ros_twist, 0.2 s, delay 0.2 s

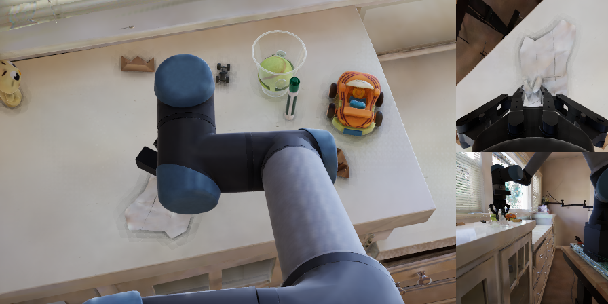R 570 -158 50, -1 0 -100, 86 50 -1, 27. Camera 162 25 1004, 39 -24 -89, -52 -86 0

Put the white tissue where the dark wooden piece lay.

twist: {linear: {x: 0.001, y: 0.002, z: 0.001}, angular: {x: 0.00, y: 0.00, z: 0.00}}
gripper: {position: 0.055}
